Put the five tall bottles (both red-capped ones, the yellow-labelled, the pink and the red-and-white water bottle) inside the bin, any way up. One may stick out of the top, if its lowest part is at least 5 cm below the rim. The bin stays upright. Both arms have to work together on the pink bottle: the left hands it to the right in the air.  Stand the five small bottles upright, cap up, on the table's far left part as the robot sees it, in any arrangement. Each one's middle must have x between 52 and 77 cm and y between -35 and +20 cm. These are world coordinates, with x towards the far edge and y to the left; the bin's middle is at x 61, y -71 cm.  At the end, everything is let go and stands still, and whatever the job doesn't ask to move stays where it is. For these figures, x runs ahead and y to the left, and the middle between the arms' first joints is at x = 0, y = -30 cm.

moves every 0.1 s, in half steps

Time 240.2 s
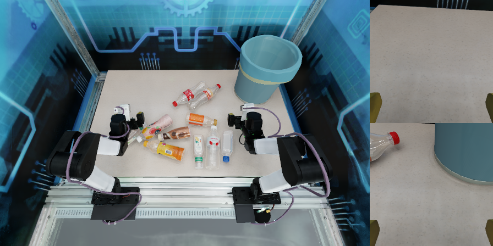C560 R573693378503545589600492500093 L431693376494540592600497507094

L499500492492500501484
L500502486481502503484
L506484485477506505492
L513460492477510507500
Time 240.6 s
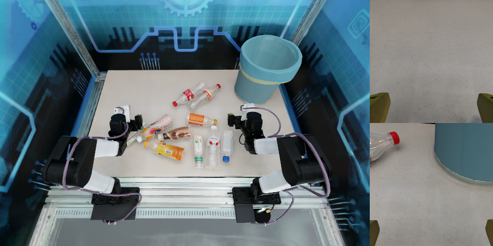C560 R573693378503545589600492500093 L430694374494548588600499507078

L532462503468522511500
L550482503457534518500
L571510496438550523500
L587524485425562527500
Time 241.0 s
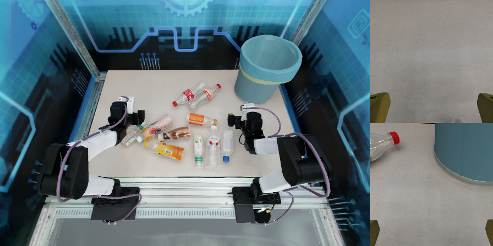C560 R573693378503545589600492500093 L437687377503562579599507491078

L593528473417570528500
L593532457413574528500
L589526434409578525500
L585514420408580521500
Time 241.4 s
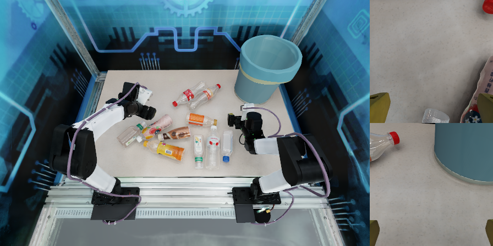C560 R573693378503545589600492500093 L453687379516586548589509455078

L582502411411576515500
L581492407416572510500
L571494419435558504500
L562494438451546501500
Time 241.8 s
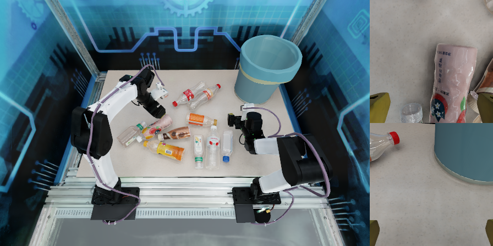C560 R573693378503545589600492500093 L466685375521597515569496428078

L539508453465530501500
L527520470478518501500
L514520474484510500500
L507512477486506500500
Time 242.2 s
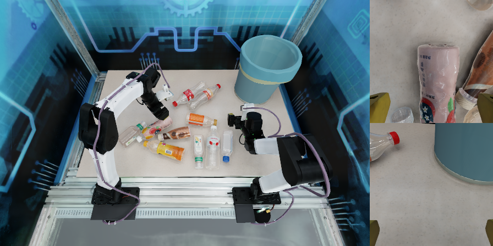C560 R573693378503545589600492500093 L470686373522597507563491423078

L505508479488504498500
L505508479488504498500
L505508479488504498500
L505508481488504500500
L503508482490502501500
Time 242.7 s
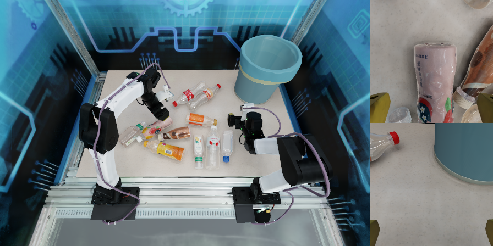C560 R573693378503545589600492500093 L471687372522597504562489422078

L502504486492502501500
L503498492
L502496498
L502496502
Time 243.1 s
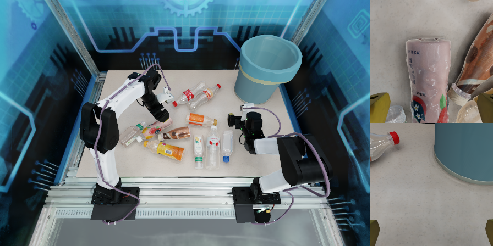C560 R573693378503545589600492500093 L471688370522598501561487422078

L501494504
L501496504
L499498504
hold
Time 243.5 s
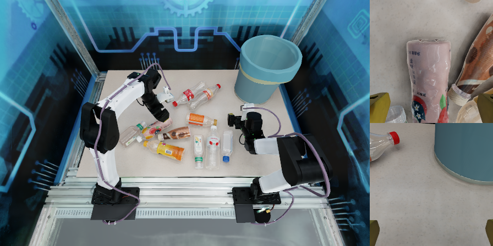C560 R573693378503545589600492500093 L471687371522597501561487422078

hold
L492508513500498502513
L484516526499496506513
L489532521493498505507
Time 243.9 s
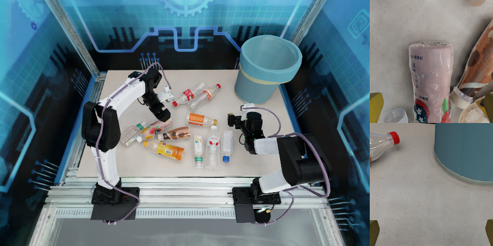C560 R573693378503545589600492500093 L472689372522598501561487422090

L493544509489500506500
L497570492480502509500
L503588480474504510500
L505590479474504510500
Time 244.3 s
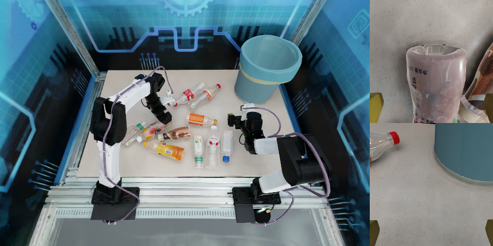C560 R573693378503545589600492500093 L472700372518598490561481423091

L505580477476504509500
L505550482485504506500
L504528488491502505500
L501512494
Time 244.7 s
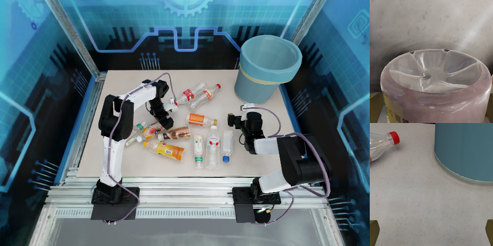C560 R573693378503545589600492500093 L473709370515597482560476424091

L499506496
L497504495
L497504495
L497504495
L495504495
L497504495
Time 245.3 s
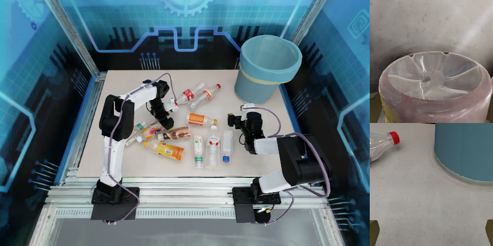C560 R573693378503545589600492500093 L473709370515597482560476424091

L497502495
L497500495
L496500497
hold
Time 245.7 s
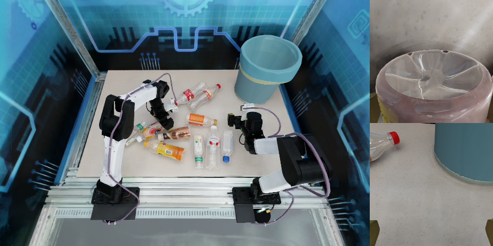C560 R573693378503545589600492500093 L473710369515597481560476424091

hold
hold
R500500500500500500467 L498500500500500500460
R500500500500500500467 L498500500500500500460
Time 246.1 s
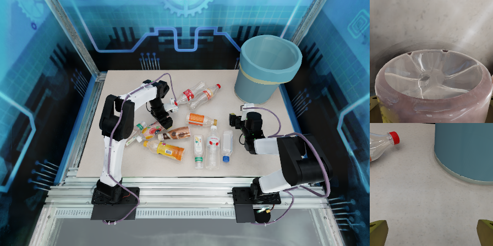C560 R573693378503545589600492500069 L473710369515597481560476424065

R500500500500500500483 L498500500500500500460
L498500500500500500460
L498500500500500500460
L498500500500500500460
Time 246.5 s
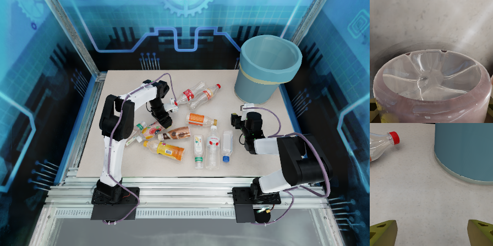C560 R573693378503545589600492500061 L473710369515597481560476424059

R499502490490500501500 L499492496496500501490
R501502480480500501500 L497484493493498503490
R499456482480502509500 L505464509497496506490
R495402493487504520500 L512450526501492506490
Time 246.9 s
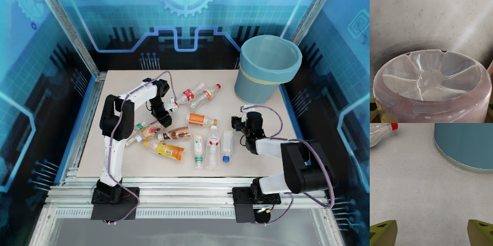C560 R573693375504552585600492501061 L473706370514597480561476424059

R490346501498508540500 L533438553519482509490
R489330494500512555500 L547436568533474511490
R492336473494514566500 L577422584553458508490
R490344456489512571500 L598410603572444503490
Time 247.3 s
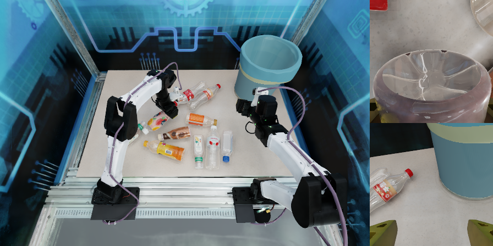C560 R572662377497545589599516495061 L482697379511599497569490429059

R487348437487510575500 L616388618589428487490
R483346427488510579500 L626358632601418471490
R470348417485504585500 L624318632611406448490
R459348411483500590500 L621284627616400428490
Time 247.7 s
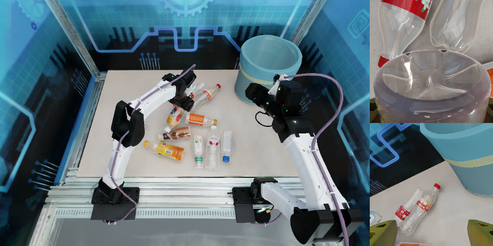C560 R571635369486542590586550490061 L500688390509593535588509454059

R443354419476494592500 L610270605611398407490
R430362429472488591500 L601274584605400392490
R437394450475486573500 L580290558593404380490
R446428472477484557500 L567296542586410369490
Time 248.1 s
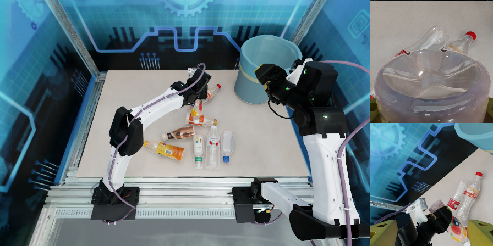C560 R564610362468537587561579489061 L516669397515566574599485494059

R466468483483488532500 L547298521580418358490
R481480489494492515500 L533292507577424350490
R490482488499496508500 L515294492572432341490
R492480489503496505500 L503296478569438336490
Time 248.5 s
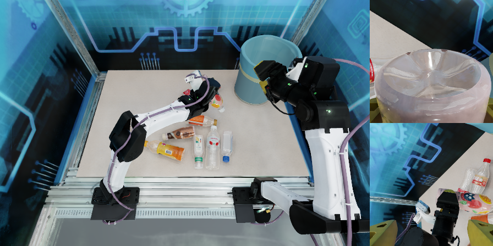C560 R561609362463539584554583485061 L525657396514536592575436513059

R492478489503496505500 L487310466563446331490
R493478491504496503500 L476320456562452329490
R493478491504496503500 L464336446556460328490
R493478491504496503500 L454350439554466328490
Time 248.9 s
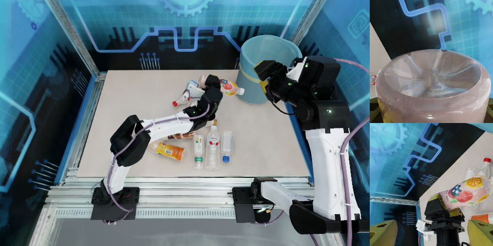C560 R561609361463539584554583486061 L527647390508508599519402507059

R493480491504496503500 L449370438548474339490
R495490493 L445384437542480353490
R497496495 L451406446533488386490
L458426455524492417490
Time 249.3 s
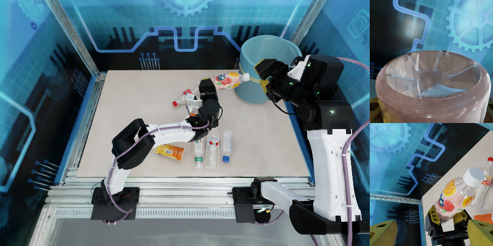C560 R561607361461538584553584487061 L525642383499494600468405494059

L464428468521494440490
L467428477519496454490
L470430483516496462490
L472434484515498468490
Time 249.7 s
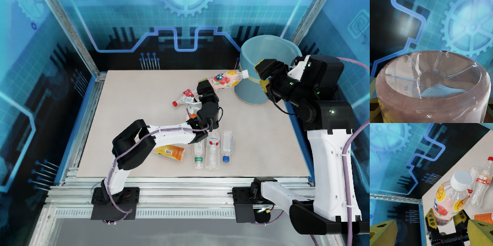C560 R561607360461538584553584487061 L525641382497491600459409491059

L474438484514498472490
L474438484514498474490
L476442486512498475490
L483454489509498479490
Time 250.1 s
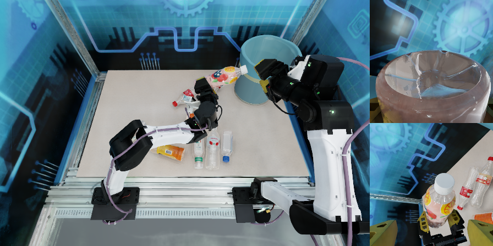C560 R561607360461538584553584487061 L522637381495489599453412488059

L491472493506500487490
L501494496503500494490
L504504501
L504508501
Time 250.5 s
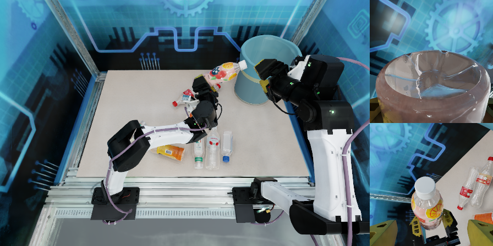C560 R561607360461538584553584487061 L521632379494486599447417485059

L504510503
L504510503
L504510503
L504510503
L504510503
L504510503
L504510503
R493498521500500498500 L504508503
R486494540501500494500 L504508503
R469504572501498494500 L504508503
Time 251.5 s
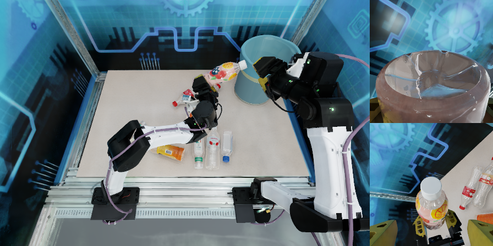C560 R558605362459537583554584489061 L521632379494486599447417484059

R459520599501500494500 L504508503
R461532599501502494500 L504508503
R469526588503504496500 L504508503
R483514562507506497500 L504508503
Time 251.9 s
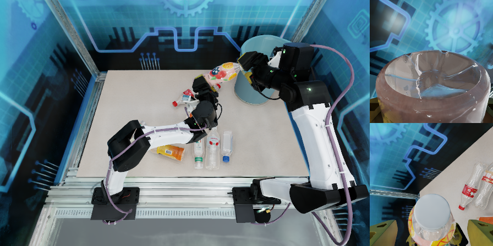C560 R551612374457543579556582487061 L521632379494486599447417485059

R490508543506506499500 L504506503
R498502530506506499500 L502504500
R500504526504506499500
R502508525502506498500
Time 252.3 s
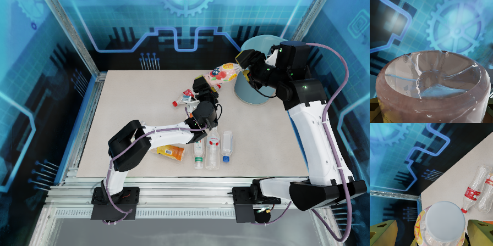C560 R549612376456541580556582488061 L521633379494486599447416485059

R503508523502506498500
R503508523502506498500
R503508521502506498500
R501508518
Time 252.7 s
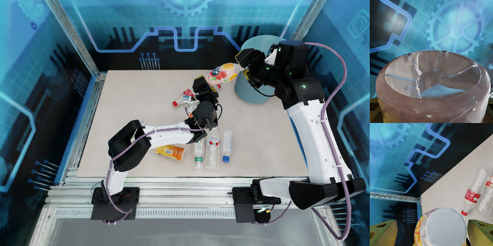C560 R550612378458540581556582488061 L521633379494486599447416485059

R502508512
R501508506
R502508502
R500508500
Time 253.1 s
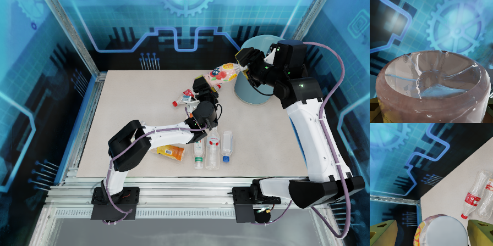C560 R550612379459540582556582488061 L521633380494486599447416485059

R500508500
R498504498
hold
hold
hold
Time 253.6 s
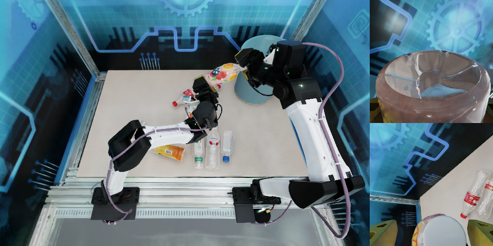C560 R550613379459540582556582488061 L521633380494486599448416485059

R500502498500500500460
R500502498500500500460
R500498498500500500460
R498490498502498500472 L504500499
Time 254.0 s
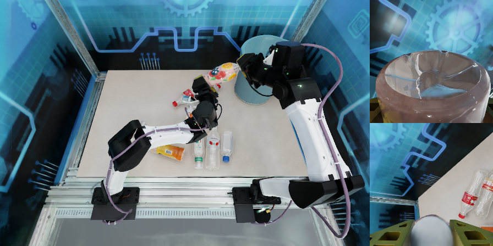C560 R550614379460542582556581486029 L520633380493486599446417484059

R496490497502498500472 L504500501
R498490498502498500472
R498492498 L504500501
R498492498
R498492498
R498492498
R498492498
R498492498
R498492498
R498492500
R498494500
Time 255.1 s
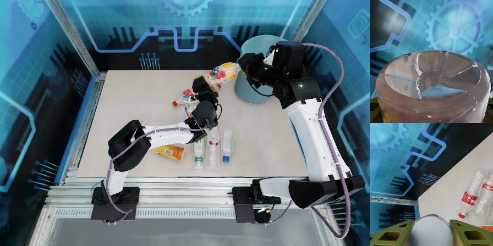C560 R550614379460542582556581486029 L521633380493486599446417484059

R498494500
R498496500
R498496500
R498496500
R498496500
R498496500
R498496500
R498496500
R498496500
R498496500
R498496500 L500500500500500502529
R498496500 L500500500500500502529
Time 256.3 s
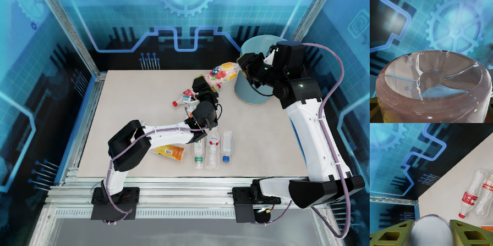C560 R550613379460541582556581487029 L521633380495486599449415485074

L500500500500500500525
R502506502 L492494499501498490500
R502510502 L490492499502498486500
R504510501 L490492499502498486500
R504510501 L490492499502498488500
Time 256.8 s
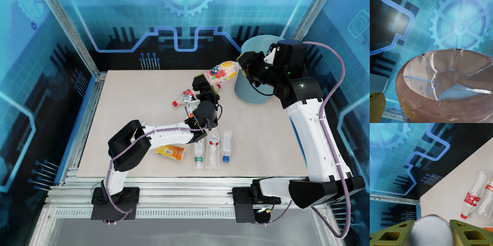C560 R550612379459540582557582489029 L522634380496487599452413487087

R502510500 L488492486504494488500
R502510502 L483490475504492488500
R502510500 L488498446503492494500
R502510500 L489506422501492504500
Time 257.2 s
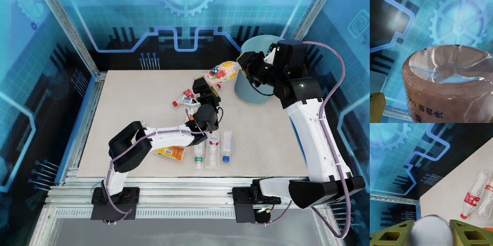C560 R550612379459540582557581489029 L523635376495486599450415486087

R516518498495494477490 L497508413498496528500
R529522494497484453490 L505506410495502548500
R567510498501478427490 L507502428495508576500
R599502500501474409490 L499498449496510596500
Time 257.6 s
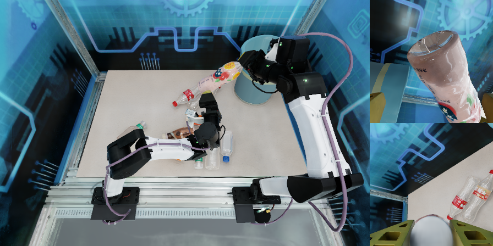C560 R554611380463545581572569495029 L527640362505489599473404491087

R629490501503476399490 L499506467496514623500
R640488494501474395490 L501524478495520643500
R633494487499470397490 L500544486496524653500
R621498486497468400490 L496558489497528657500
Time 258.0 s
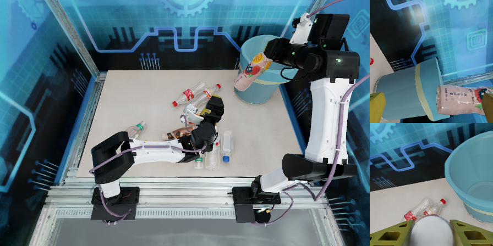C560 R576601383481550585596528506029 L527643358518499598533406493087

R591508485491472422490 L489568490497534657500
R565514487490478442490 L479572493497536655500
R536524487487486468490 L464574495500542654500
R518524490488492486490 L454574493500548652500
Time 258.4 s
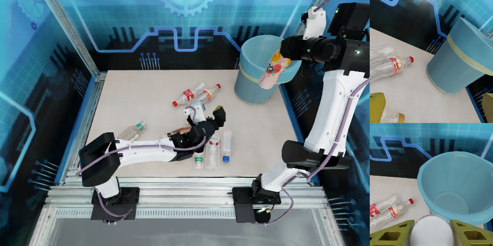C560 R586598384488552585599501513029 L526652356530517594581444484087

R509524491488496496490 L444578486498556647500
R507524491488498500490 L438576479495562643500
R507524491488498500490 L428578467492570636500
R507524491488500500490 L421578460491578632500
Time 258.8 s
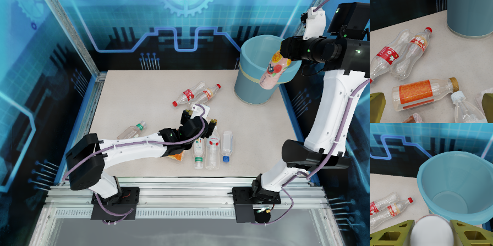C560 R586598383488552584599499514029 L518664353536547581588512454087

R507522493488500500490 L411576448486586625500
R507522493490500501490 L402576439482592619500
R507520495490500501490 L392576423476602610500
R505516495492498501490 L384574410469608603500
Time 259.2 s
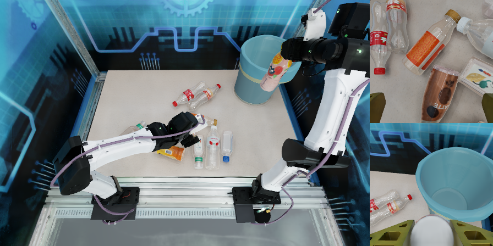C560 R588599383488555583599500514029 L505675346532575558543543421087

R500512498 L377568399461610589500
R498506500 L373562390456612578500
L391550403459592557500
R498494498 L409540418464572539500
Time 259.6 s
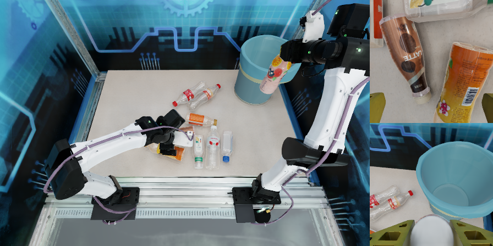C560 R588601383487557581599501515029 L489684333522593528487531406087

R500494498 L439536448476544523500
R500494498 L459534474486522514500
R500494498 L474522486493510507500
R500494498 L483510493497506504500
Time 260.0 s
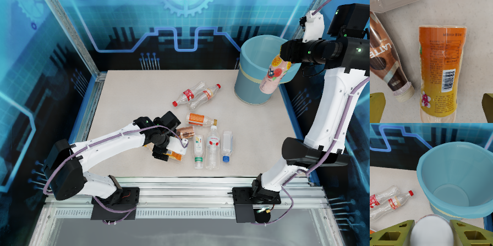C560 R587601383487557581599501515029 L484688329519597518473522406087

R500496500 L486504496
L486502498
L488502498
L488502498
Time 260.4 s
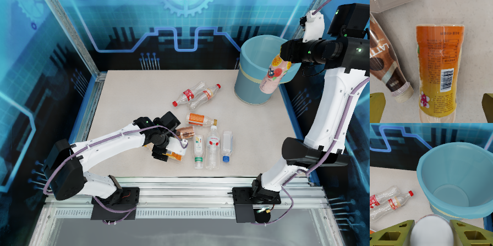C560 R587601383487557581599501515029 L484689329518597517472522407087

L490500499
L492498499
L496496499
hold
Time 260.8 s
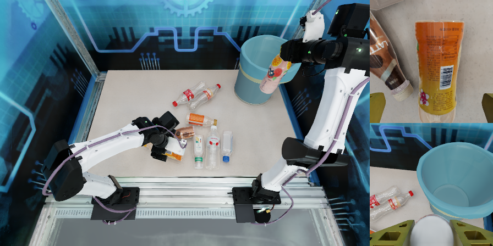C560 R587601383487557581599501515029 L483688329518597517472522407087

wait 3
R501468506514502498490 L492516489493502507500
R500440512529504498490 L485530478486504512500
R501402522547506497490 L483538479484504514500
R500374526559508497490 L484546485486504514500
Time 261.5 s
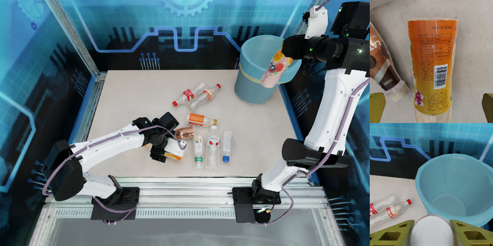C560 R588597384488551585599499515029 L482689328517597515470520407087

R508380542559510495490 L495546509490500511500
R511396560555510494490 L506544531497498508500
R520442594543510496490 L509556534494496511500
R527478621533512499490 L514568530490498515500
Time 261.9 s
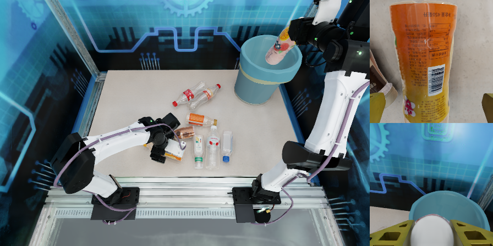C560 R589581392491525596599492512029 L480698328509599508470510405087

R531532644518512503490 L515572524487500516500
R531576658503512505490 L515566522487500516500
R526606649493512507490 L517546523494500511500
R522610637491512507490 L515532520497500508500
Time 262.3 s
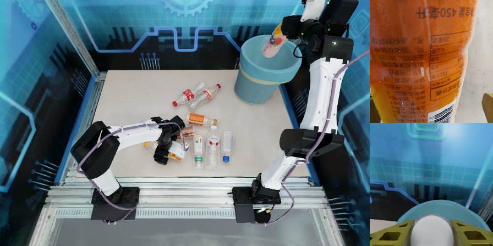C560 R593594413493526596599494509029 L480708329500600499470499405087

R521612620491512507490 L513516518
R520616612489512506490 L513508518
R520626608487512506490 L513506518
R518636608485512506490 L513506518
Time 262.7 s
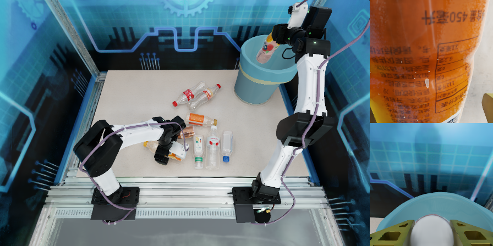C560 R597613428495534594600497506029 L480709329499600498470498405087

R516642599483512506490 L512506518
R513638591483512504490 L510506514
R506624580484510502490 L505504509
R502608571486510500490 L501502506
